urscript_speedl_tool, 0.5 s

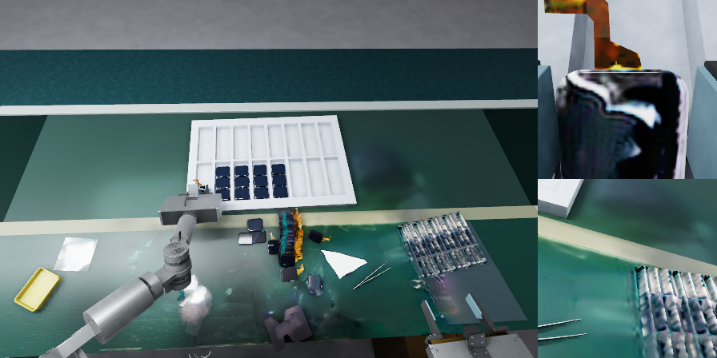R 395 581 -15, -4 36 93, 95 -27 15, 82. L -195 732 302, -6 65 76, 100 0 7, 37. Camera 770, 3 90 43, 100 -3 0

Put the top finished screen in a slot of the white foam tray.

speedl(in_tool([0.000, 0.000, 0.000, 0.00, 0.00, 0.00]), a=5) # right
rq_move(0) # right
speedl(in_tool([0.000, 0.002, 0.002, 0.00, 0.00, 0.00]), a=5) # left
rq_move(149) # left
